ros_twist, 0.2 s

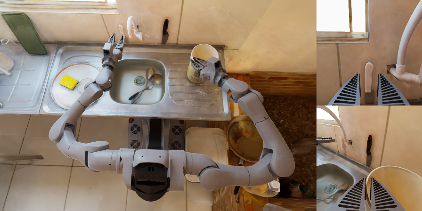R 566 -206 562, 76 51 -41, 58 -82 5, 12. L 725 244 555, 99 -10 -9, -10 -99 0, 44. Camera -16 -23 1402, 34 1 -94, 4 -100 0

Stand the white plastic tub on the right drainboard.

right_twist: {linear: {x: -0.001, y: 0.000, z: -0.035}, angular: {x: -0.01, y: -0.02, z: 0.01}}
right_gripper: {position: 0.000}
left_twist: {linear: {x: 0.000, y: 0.001, z: 0.002}, angular: {x: 0.00, y: 0.00, z: 0.00}}
left_gripper: {position: 0.044}
